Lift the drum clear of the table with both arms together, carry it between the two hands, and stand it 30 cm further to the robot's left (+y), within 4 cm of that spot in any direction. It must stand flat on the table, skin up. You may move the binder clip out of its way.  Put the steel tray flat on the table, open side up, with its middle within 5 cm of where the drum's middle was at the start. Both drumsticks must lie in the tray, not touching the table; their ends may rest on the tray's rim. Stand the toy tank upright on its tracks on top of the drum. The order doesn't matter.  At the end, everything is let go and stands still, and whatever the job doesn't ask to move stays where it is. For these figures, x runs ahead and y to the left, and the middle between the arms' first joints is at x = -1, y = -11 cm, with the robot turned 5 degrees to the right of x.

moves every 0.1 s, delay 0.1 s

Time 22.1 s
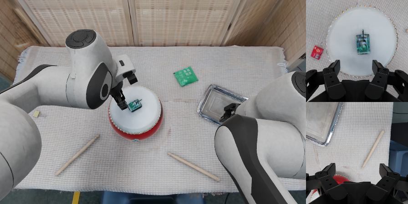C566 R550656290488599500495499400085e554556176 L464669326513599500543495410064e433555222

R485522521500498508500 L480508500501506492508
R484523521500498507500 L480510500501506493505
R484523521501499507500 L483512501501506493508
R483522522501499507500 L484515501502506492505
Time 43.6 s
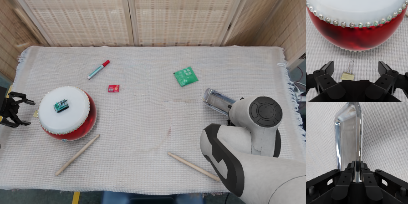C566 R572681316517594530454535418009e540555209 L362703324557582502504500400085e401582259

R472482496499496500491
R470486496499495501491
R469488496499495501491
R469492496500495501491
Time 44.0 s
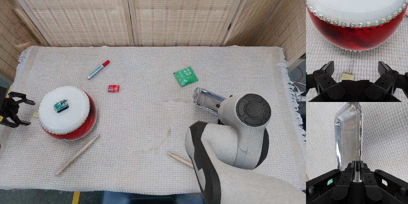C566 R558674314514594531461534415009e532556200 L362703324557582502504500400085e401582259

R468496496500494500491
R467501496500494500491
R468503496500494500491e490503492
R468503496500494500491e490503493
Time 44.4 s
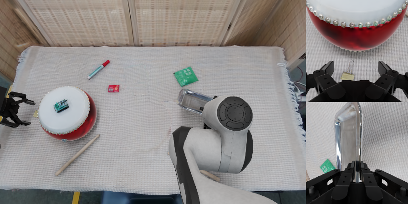C566 R546674313512594532468534412009e530556195 L362703324557582502504500400085e401582259

R467503496500494500491
R467504497500494500491
R468504498500493500491
R467504498500493500491
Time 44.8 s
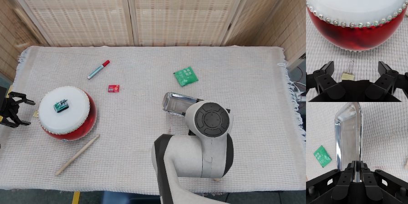C566 R532675311509594533477535409009e527557192 L362703324557582502504500400085e401582259

R466504498500493501491
R466504498500494500491
R466504498500494500491e494502501
R467504498500493500491
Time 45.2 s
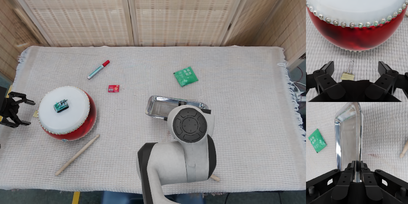C566 R517676309505594534486535407009e527557191 L362703324557582502504500400085e401582259

R468503499500493501491
R468503499500494501491
R466504498499494500491
R466504499500494500491
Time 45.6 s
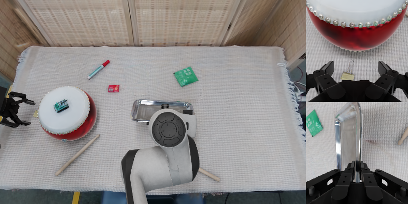C566 R503677307502594534496535406009e525558192 L362703324557582502504500400085e401582259

R467504499500494500491
R468506499500494500491e495502510
R468508499500494500491e492503511
R471516500500494500491
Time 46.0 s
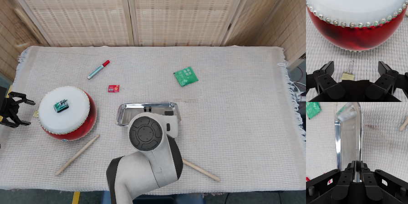C566 R490679306499594535505535406009e523558195 L362703324557582502504500400085e401582259

R476523500500495501491
R486530501500495501491
R491532502500495501491
R496534502500495500491
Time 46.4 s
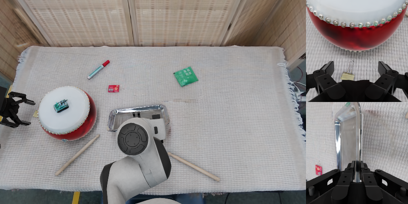C566 R481691305496594534513534407009e518561205 L362703324557582502504500400085e401582259

R498534502500496500491
R500537500
R499536501
R499530502
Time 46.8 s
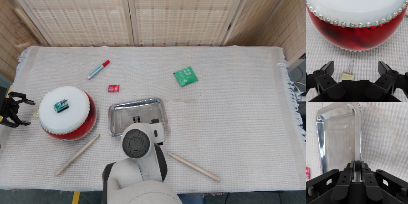C566 R481703305495594534517534408012e513566214 L362703324557582502504500400085e401582259

R499525501
R499518501
R499516500
R499508500
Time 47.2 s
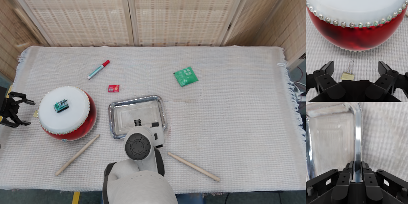C566 R481713305495594534517535408014e509570221 L362703324557582502504500400085e401582259

R499504500
R499499500499500500518
R499498500499500500518
R500496500499500500518
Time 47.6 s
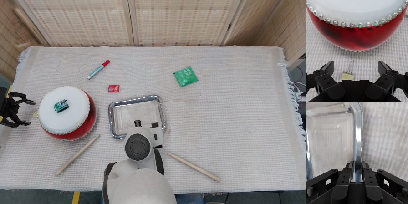C566 R481714305495594534517534408017e509571222 L362703324557582502504500400085e401582259

R500493500500500501516
R500485499500500501507
R501480495
R501472492
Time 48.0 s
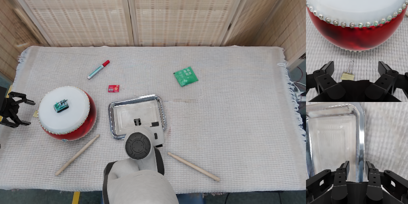C566 R481710305494594534517534407033e511568219 L362703324557582502504500400085e401582259

R501467490
R502471491
R501478493
R502490498
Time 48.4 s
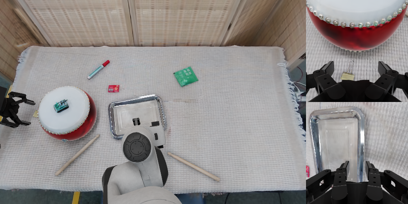C566 R481699302494594534517534408033e515563210 L362703324557582502504500400085e401582259

R501496499
hold
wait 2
R508499496499502501500 L502493493499498502500
R515499491498505501500 L504486485497495504500
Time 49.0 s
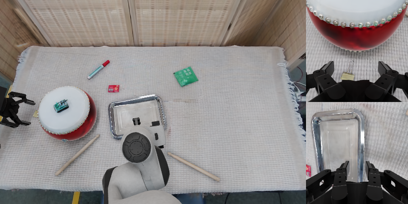C566 R481698301494594534516534407033e517562208 L362703324557582502504499400085e401581258

R523499485496507502500 L507478476496493507500
R524498483495508502500 L509476473495492509500
R526498483494508502500 L510479472495491509493
R526498483495508502500 L511480472495491508493
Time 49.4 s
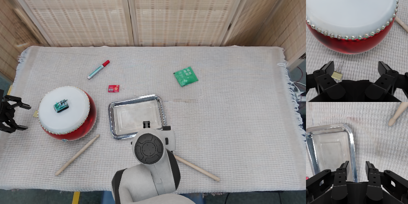C566 R491698296496596529505529404033e523559206 L365695315549587502515494401084e408571249

R525499483495508502507 L512483472495491508490
R526499483495508502507 L514484471495491509495
R526498483495508502508 L519488471496491509491
R525498484495508501500 L520491470496491509494
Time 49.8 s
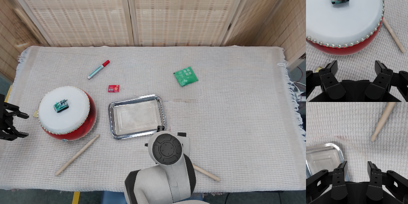C566 R502697290496598522492522403041e530557203 L371687304538592502529489405072e414560233

R526498483495508500506 L522496471496491509488
R526498484495508501500 L523499473497491509494
R526498484495508501505 L525504475497491509489
R527498483495509501500e484506473 L525507476497490509494
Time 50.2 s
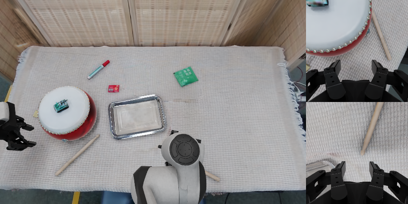C566 R513697284498599515480514403048e529556194 L381686293527596501543489411060e417555214

R525497484496509500500e479509470 L526509479498490509493
R524497484496508501500 L526510480499490509500
R526500483495508500500 L525511478499490509500
R525499485495508501500e484509483 L523510480498491508500
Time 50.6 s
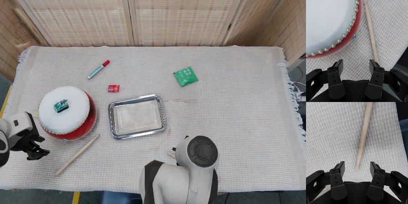C566 R524696277499600509467508406050e524559184 L392690285516599501557491418052e419553202

R515498491497504500500e480511484 L514506488499494505500
R511498493498504500500 L511505491500495505500
R511500492498505500500 L510505491500495505500
R515500492498504500500 L514506489500495505500
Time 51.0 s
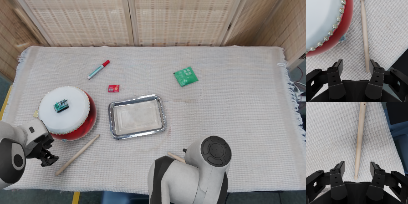C566 R531696274500600504460504409050e519562179 L399693280508600500565495424052e422553197

R511499494498503499500e485510491 L510504492500496504500
R505499497e484510492 L503502496500498503500
R504499497499501500500 L503502496500498502500
R504499498499501501500 L504502496500498502500
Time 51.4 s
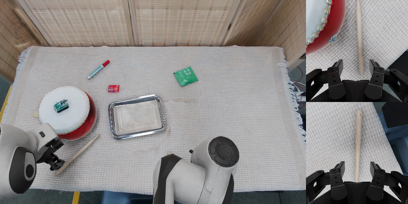C566 R536696271501600502456502410050e515565177 L403695277503600500569498428052e424553194

R505500496499502501500 L505502495500498502500
R505500497e490507496 L505501496500498502500
R505499497499501500500e488509495 L504501496500497502500
R505499497499502499500 L504502496500498502500
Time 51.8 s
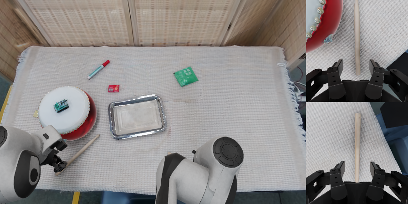C566 R538696270500600501454501411050e514565177 L405695275502600500571499429052e425553193

R502500499 L502501498
hold
hold
hold
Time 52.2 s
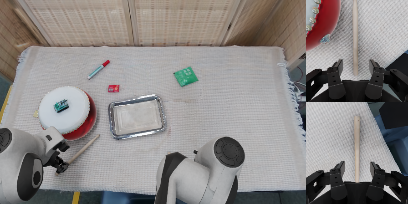C566 R539696270501600500453500412050e512566178 L406696274500600500572500430052e426553195

hold
R500509500 L497508499
R500518500 L495517497
R499528501500500501495 L494529496500499500494
R500531501500500501495 L494533497500499500494
R499531502500500501489e518488556 L495532499500500500488
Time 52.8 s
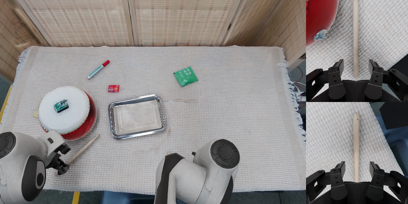C566 R538704269501600500452500412047e515563187 L405703273500600500572500431047e424553203

R499529502501499500492e519493556 L497530501500500500492
R499523502501499500494 L499523502500500500494
R499518501 L500518501
R500510501500500500463 L500508501501500500463
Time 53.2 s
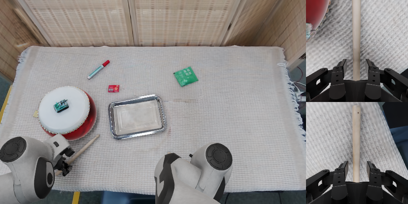C566 R538714270500600500453500412037e522560206 L404714272500600499572500431037e421555221

R500504500500500500464 L500503501501500500464
R499500500500500500468 L500500501500500500467
R500500499500500500477 L500500500500500500477
R501500499500500500485 L500500500500500500485
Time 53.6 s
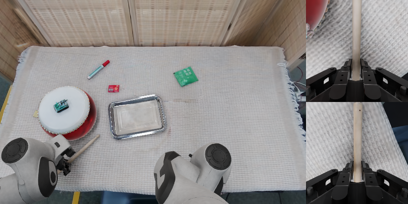C566 R538716270500600500453500412015e522560210 L404716273500600500572500431015e422556224

R500500499500500500485 L500500500500500500485
R500500499500500500485e496501498 L500500500500500500485
hold
hold
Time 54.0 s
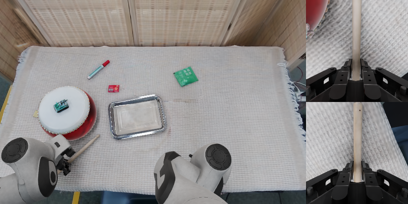C566 R538716270500600500453500412015e522560210 L404716273500600500572500431015e422556224

hold
hold
R500492501 L500493500
R499484501 L501485500
R493474504 L507473503
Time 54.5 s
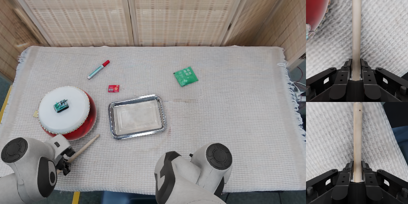C566 R538714270500600500453500412015e521560206 L404714273500600500572500431015e422555221

R489470508 L512468506
R488472512 L514473508
R488481510 L513482508
R496492505 L507493504
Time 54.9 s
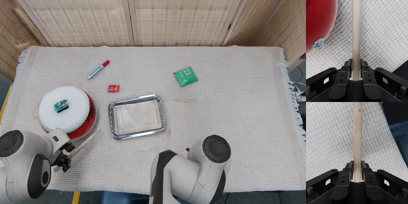C566 R533703274500600500453500412015e515562190 L409703276500600500572500431015e424553205

R499497502e495503497 L503498502
Re495503497
hold
hold
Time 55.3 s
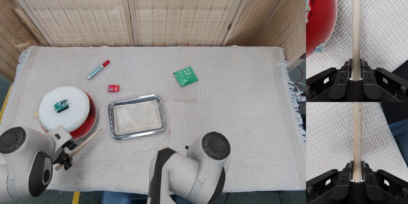C566 R533702274500600500453500412015e514563188 L410702277500600500572500431015e424553204

hold
hold
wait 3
L505494503500502500490
L511487507500503500490
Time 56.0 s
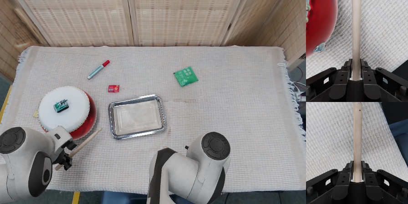C566 R533702274500600500453500412015e514563188 L410702277500600500572500430015e424553203

L520481512500505499490
L524480513500507499490
L527486515500508499490
Re494504498 L527489516500508499490
